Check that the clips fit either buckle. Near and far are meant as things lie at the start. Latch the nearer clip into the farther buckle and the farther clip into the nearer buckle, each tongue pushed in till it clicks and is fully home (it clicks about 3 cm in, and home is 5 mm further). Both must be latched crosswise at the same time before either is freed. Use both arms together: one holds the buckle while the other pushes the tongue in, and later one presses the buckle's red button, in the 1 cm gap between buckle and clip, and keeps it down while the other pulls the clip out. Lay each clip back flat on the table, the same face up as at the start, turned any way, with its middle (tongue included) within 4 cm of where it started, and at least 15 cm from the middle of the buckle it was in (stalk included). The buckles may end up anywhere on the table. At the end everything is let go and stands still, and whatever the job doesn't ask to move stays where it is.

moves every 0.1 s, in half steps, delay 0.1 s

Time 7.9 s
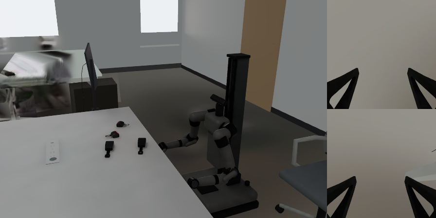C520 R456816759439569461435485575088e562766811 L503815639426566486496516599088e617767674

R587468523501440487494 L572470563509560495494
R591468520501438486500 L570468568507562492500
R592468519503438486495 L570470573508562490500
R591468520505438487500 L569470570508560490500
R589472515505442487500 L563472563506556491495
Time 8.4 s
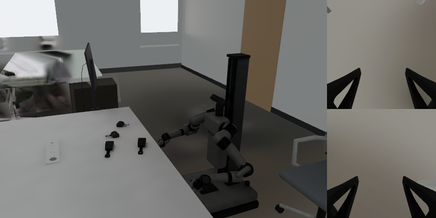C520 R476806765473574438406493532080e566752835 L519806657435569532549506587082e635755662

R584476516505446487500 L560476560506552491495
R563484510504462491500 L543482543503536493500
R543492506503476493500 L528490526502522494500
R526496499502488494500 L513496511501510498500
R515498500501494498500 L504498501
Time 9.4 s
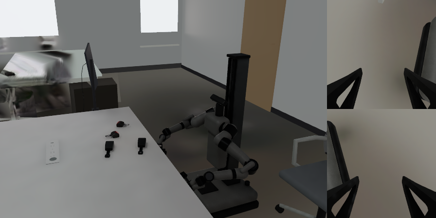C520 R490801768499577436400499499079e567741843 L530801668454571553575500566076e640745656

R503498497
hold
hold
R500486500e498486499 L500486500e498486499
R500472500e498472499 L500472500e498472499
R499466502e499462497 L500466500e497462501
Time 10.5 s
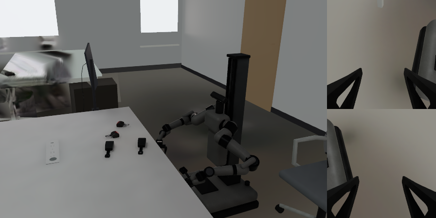C520 R491791767502577436400499497079e566732844 L530791668454570554576500565076e641737655

R496456505e506452491 L499458497e496448509
R491454507e503452493 L498456495e495450507
R492458503e501454492 L500458496e497452507
R499462502e504454491 L499456497e496448509
R496458505e503454493 L499456497e495448507
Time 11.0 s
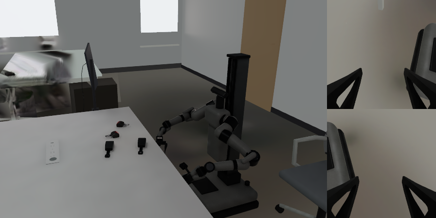C520 R492783767502577436400500497079e566723844 L530783668454571553576500566076e641728655

R491454505e500452494 L498456499e496450505
R494458504e500454494 L499458497e496452505
R499462502e503454493 L500456496e497450507
R495458502e503454493 L499456497e496450505
R494460504e503456493 L497458497e495452507
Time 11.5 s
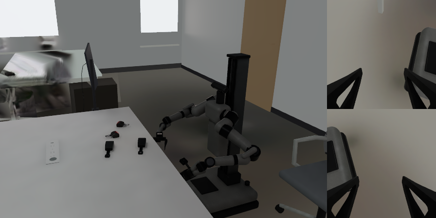C520 R491774767501577436400499497079e566714844 L530774668454570554576500565076e641719655

R499460502e503452493 L499458497e496450509
R494456504e503452493 L500456496e497450507
R491454505e500454494 L497452497e497450503
R494458504e502456494 L497458497e496452505
R497460503e503454493 L499456497e495452507
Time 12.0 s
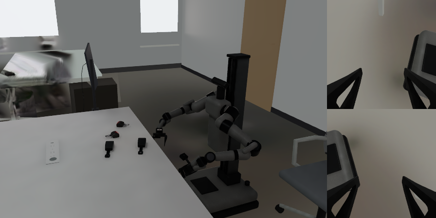C520 R491765767501577436400499498079e566706844 L530765668454571553576500566076e641710655

R497458503e502454494 L499456497e496452505
R494460504e502456494 L499458497e496452505
R497460501e503454493 L499458497e495450507
R497458503e502454494 L500456496e496450505
R494458504e503454493 L500460496e497452507
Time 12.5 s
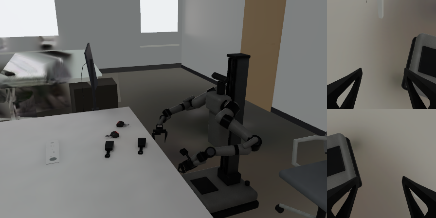C520 R491757767501577436400500498079e567697844 L530756669454570554576500565076e641702655

R497458503e503452493 L499458497e497450507
R497458503e503454493 L499458497e497450507
R495460502e503454493 L499460497e497452507
R499460502e504452491 L500458496e496450509
R497456503e503452493 L499456497e497450507
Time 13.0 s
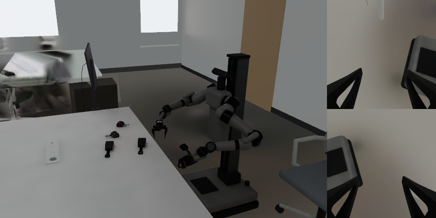C520 R492748767502577436400500497079e566688844 L530748668454571554576500565076e641693655

R492456503e503454493 L499458497e497450507
R499460502e504452491 L499458497e496448509
R495456502e504452491 L501458498e497448507
R491456505e503454493 L497454497e496450505
R494460504e503456493 L497458497e495452507
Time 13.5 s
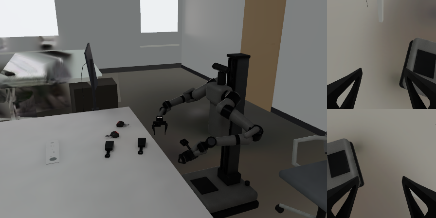C520 R492739767501576436400500497079e567680844 L531739669454571554576500565076e641684655

R497460503e503452493 L499458497e496450509
R494456504e503452493 L498454495e497450507
R494460504e503454493 L498456495e497452507
R497460503e504452491 L500458496e496448509
R497458503e503454493 L501458498e497448507
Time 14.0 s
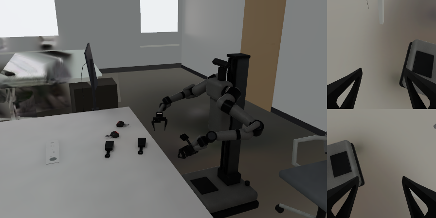C520 R492731767502577436400500497079e566671844 L530730668454571553576500565076e641675655

R489454506e502454494 L499454497e496450505
R493458506e502456494 L499458497e496452505
R499460502e503454493 L499458497e495450507
R497458503e502454494 L499458497e496452505
R497460503e503454493 L499458497e495454507
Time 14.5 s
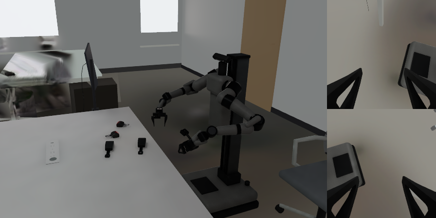C520 R491721767501577436400499498079e566662844 L530721669454570554576500565076e641666655

R499460502e503452493 L500458496e497450507
R497458503e503454493 L499458497e495450507
R494460504e503454493 L499460497e495452507
R499462502e504454491 L500458496e496450509
R497458503e503454493 L500456496e497450507
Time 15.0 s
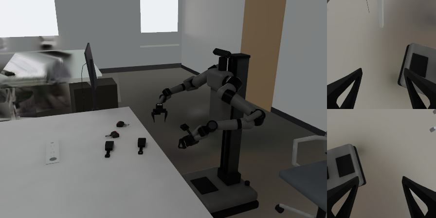C520 R492713767502577436400500497079e566653844 L530713669454570554576500565076e641658655

R494458504e504454491 L500460496e495450507
R497460501e504452491 L499460497e496448509
R495456502e504452491 L499458497e496450509
R490454505e500452494 L497452497e496450505
R493470506e503466493 L497468497e495464507
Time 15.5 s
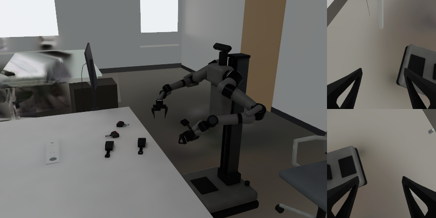C520 R491704767501576436400499497079e567645844 L531704669454571554576500565076e641650655

R499488502e503480493 L499482497e495476507
R499498504e503490493 L499494497e497488507
R499502504e503494493 Le497492507
R499502504e503496493 Le495492507
R496502505e503496493 Le495492507
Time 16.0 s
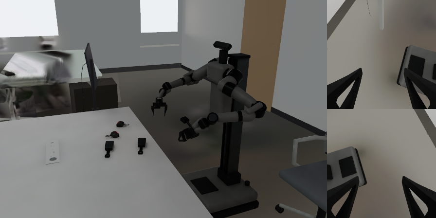C520 R491701767501576436400499497079e566642844 L530701668454570554576500565076e641646655

R497500503 Le497492507
R497500503 Le497492507
Le497492507
Le497492507
Le497492507
R500484500e498484499 L498484499e498484499
R500470500e498470499 L500470500e498470499
R501462498e499460497 L500460500e499460502
R504464495e500456494 L502462501e499456508
R503458497e503452493 L505464504e499452513
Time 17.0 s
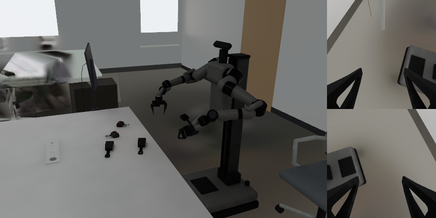C520 R491697768500577436400499498079e566638845 L530696668453571553575501566076e640642653

R499450497e503452493 L502458501e498452510
R496448499e500452494 L499454502e499452508
R501454498e502454494 L499456502e499454508
R503456497e503452493 L502456501e498452510
R501452496e502452494 L500454500e499450508
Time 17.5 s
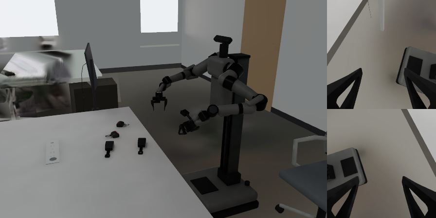C520 R491689768500577436400499499079e566629845 L530688668454571553575500566076e640634654

R501454498e503454493 L500456500e499452508
R504456495e503452493 L501458503e498452510
R501452496e503452493 L500454500e499450508
R501454496e503452493 L501456498e498452510
R504454495e503452493 L500456500e498450510
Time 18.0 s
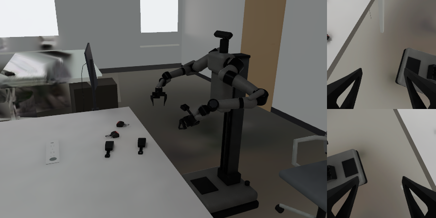C520 R490680768500577436400499499079e566621845 L530679668454571553575500566076e640625654

R501452496e503452493 L501456503e498450510
R499454497e503452493 L502458501e498452510
R504456495e504450491 L502456501e499450513
R501450498e503452493 L502454501e498450510
R498448499e502452494 L501454503e499452508
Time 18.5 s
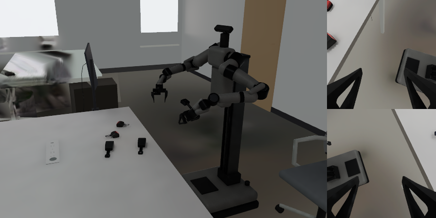C520 R491672767501577436400500499079e566612845 L530671668453571553575500566076e641616654

R501468498e503468493 L500472500e499468508
R506486496e503480493 L501486503e498480510
R503494497e503490493 L501496503e498490510
R503498497e503494493 Le498494510
R503498497e503494493 Le498494510
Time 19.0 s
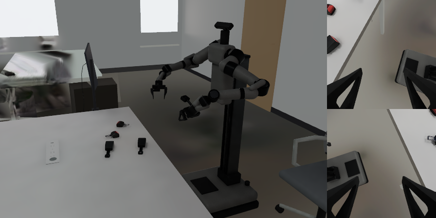C520 R491666768500577436400499499079e565607845 L530666668453571553575500566076e640612653

R503498497 Le498494510
Le499494508
Le499494508
Le499494508
Le499494508
B504502499
B509504499
B513506499
B517508500
B518509500
B518509500
B518509499
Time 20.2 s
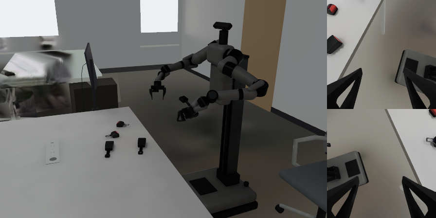C520 R488666764500577436400499499079e563607842 L527666665454571553575500566076e638612651

B518509499
B518509499
B518509499
B518509499
B518509499
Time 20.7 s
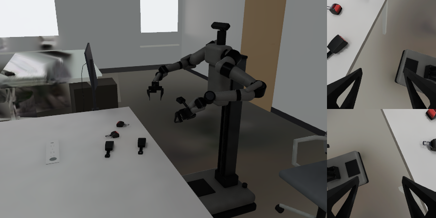C520 R483666760500577436400499499079e558607837 L523666661454571553575500566076e633612646

B518509500
B518509500
B518509499
B518508499
B518508499
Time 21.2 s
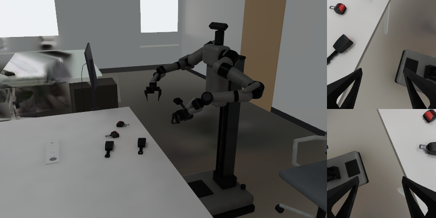C520 R479666756500577436400499499079e554607833 L518666656454571553575500566076e629612642

B519508499
B519509499
B519509499
B518509500
B518509500
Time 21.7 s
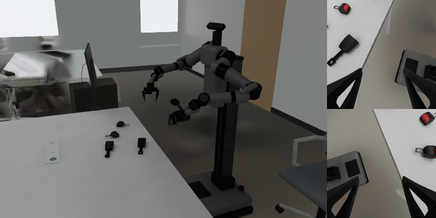C520 R475666752500577436400499499079e550607829 L514666652454571553576500565076e624612637

B518509499
B518509499
B518509499
B518509499
B518509499
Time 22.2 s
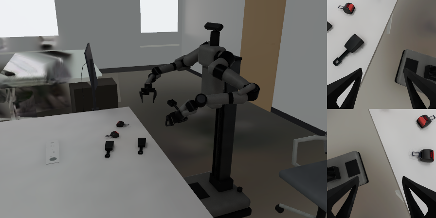C520 R470666747500577436400499499079e546607824 L509666648454571553576500565076e619612633

B518509499
B518509500
B518509499
B518509499
B518509499
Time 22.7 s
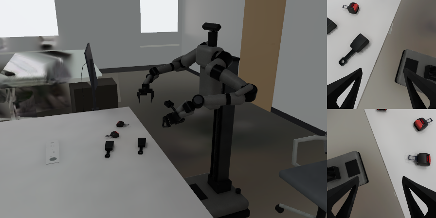C520 R466666743500577436400499499079e542607820 L505666643454571553576500565076e615612628

B518509499
B518509499
B518509499
B518509499
B518509500
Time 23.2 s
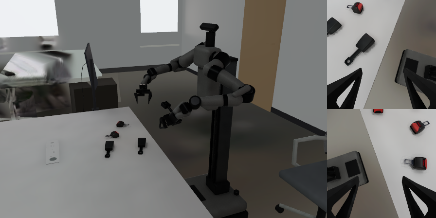C520 R462666739500577436400499500079e537607815 L500666639454571554576500565076e610612624

B518509500
B518509499
B518509499
B518509499
B518509499
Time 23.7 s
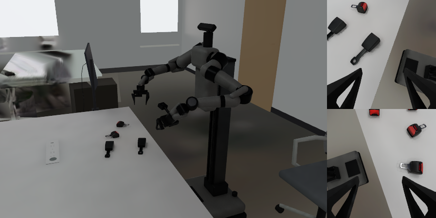C520 R457666734500577436400499500079e533607811 L496666635454571554576500565076e606612619

B518509499
B518509499
B519509499
B519509500
B519509500
